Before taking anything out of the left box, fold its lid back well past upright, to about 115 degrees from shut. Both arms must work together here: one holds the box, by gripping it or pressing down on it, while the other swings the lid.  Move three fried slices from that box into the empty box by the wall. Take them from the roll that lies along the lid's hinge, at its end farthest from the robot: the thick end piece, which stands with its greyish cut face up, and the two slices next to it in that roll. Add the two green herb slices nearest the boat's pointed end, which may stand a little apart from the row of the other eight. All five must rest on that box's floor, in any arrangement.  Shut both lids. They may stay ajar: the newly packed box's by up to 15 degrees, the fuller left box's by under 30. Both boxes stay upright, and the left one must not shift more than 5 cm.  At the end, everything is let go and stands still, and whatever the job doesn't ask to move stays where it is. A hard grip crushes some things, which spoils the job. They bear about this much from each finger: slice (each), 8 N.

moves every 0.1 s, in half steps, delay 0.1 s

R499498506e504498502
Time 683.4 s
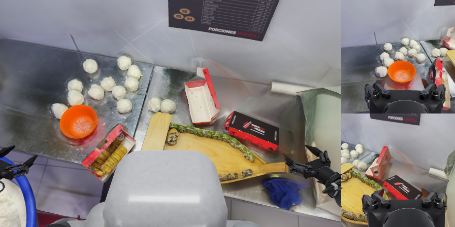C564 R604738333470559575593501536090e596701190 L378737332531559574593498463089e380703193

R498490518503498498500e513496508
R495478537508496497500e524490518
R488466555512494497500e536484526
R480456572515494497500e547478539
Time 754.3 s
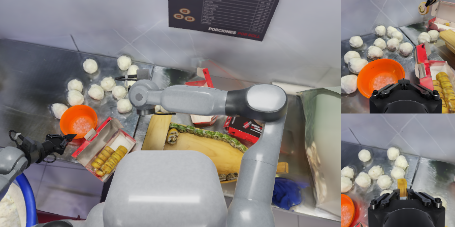C564 R474760408487582555599513505016e567677342 L404776362546565560580499440000e351688239

R730578531468612502500e532552491
R692574487468596502500e530544490
R637560465472572501500e523534492
R581536474482544502500e514522493
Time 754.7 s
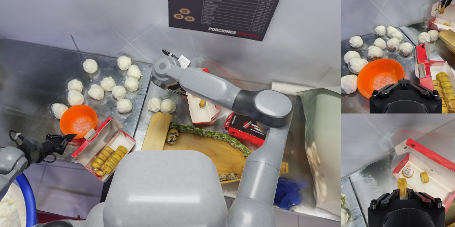C564 R516774413521592532574507433016e573686340 L404776362546565560580499440000e351688239

R531514489494516502500e508510497
R508504497
hold
hold
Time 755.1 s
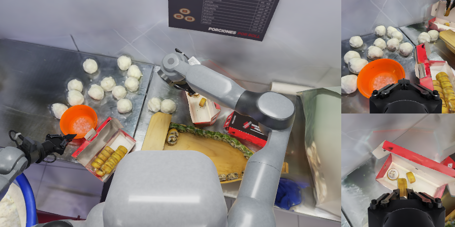C564 R523777410524594524565503424016e575689340 L404776362546565560580499440000e351688239

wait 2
R506512501
R508522502
R508530502497502499500
R511532502e499534498
R508532502e502538496
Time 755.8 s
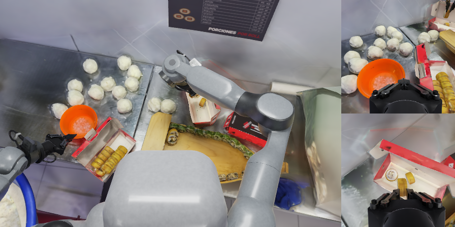C564 R524781411524594524564503423016e575691339 L404776362546565560580499440000e351688239

R505534497
R507530500
R507518503
R504520502
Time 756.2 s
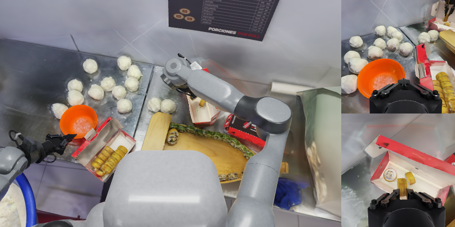C564 R525786411524594523564503423016e575697339 L404776362546565560580499440000e351688239

R505526504
R507532503e498530497
R505532504e497532495
R500534500
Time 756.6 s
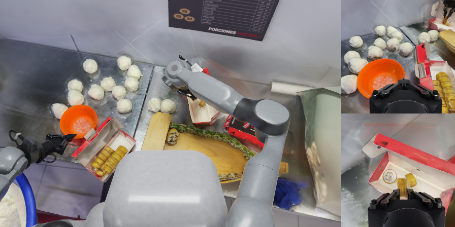C564 R527791412524594524564503423016e574700338 L404776362546565560580499440000e351688239

R498524501
R499524503
R502528503
R504532502
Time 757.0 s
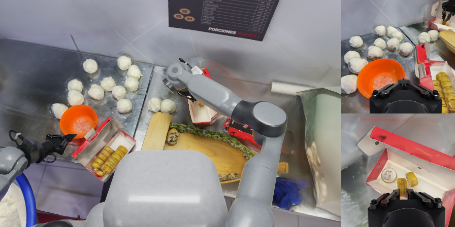C564 R527796413524594523564503423016e573703338 L404776362546565560580499440000e351688239

R503520501
R501512502
R499512503
R501514502e498518497
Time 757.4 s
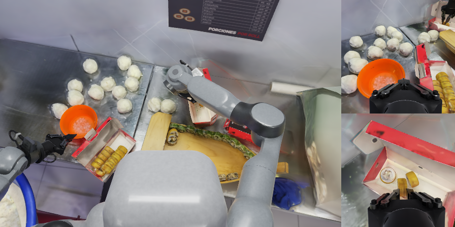C564 R527800413524594523564503423016e573705338 L404776362546565560580499440000e351688239

R501516502e498520497
R499510498498500501511
R499504498500500500511
R498500501500500500508
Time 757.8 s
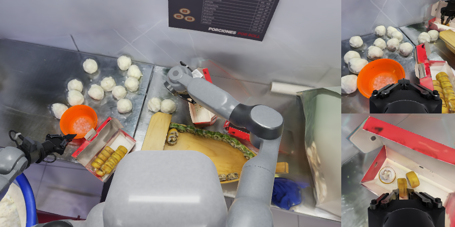C564 R528802413524594523564502423022e572707337 L404776362546565560580499440000e351688239

hold
hold
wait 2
R498488497
R497476495
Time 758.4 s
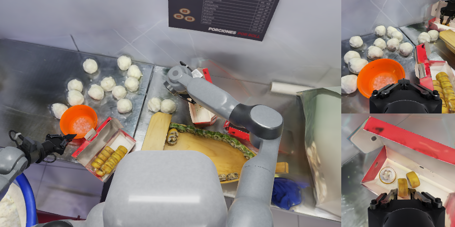C564 R528802413524594523564502423026e572707337 L404776362546565560580499440000e351688239

R496468498
R497468499
R498468497
R499480498
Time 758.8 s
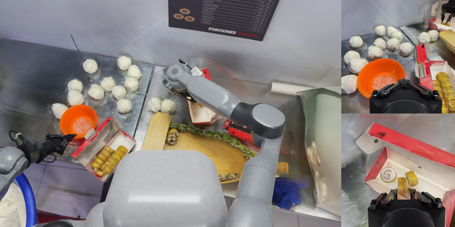C564 R527797412524594523564502423026e573705338 L404776362546565560580499440000e351688239

R500478500501500502509
R498474497500500500509
R499468498502500499506
R496468498
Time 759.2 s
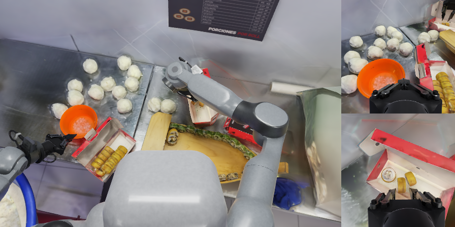C564 R526792412524594523564502424034e574703338 L404776362546565560580499440000e351688239

R496468498
R496468498
R497474499
R497476499
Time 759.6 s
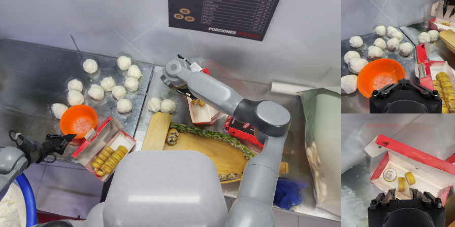C564 R525787411524594524565502424035e575700338 L404776362546565560580499440000e351688239

R494472499
R492468498
R490468499e499472506
R488470500e496472505
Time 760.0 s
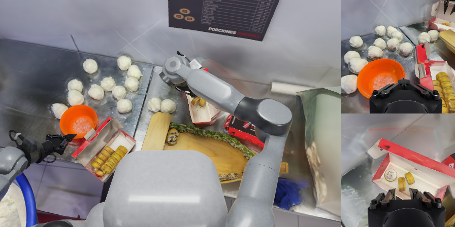C564 R524781410524594523564502423035e575698338 L404776362546565560580499440000e351688239

R492468503
R492470498
R492476498
R496486501
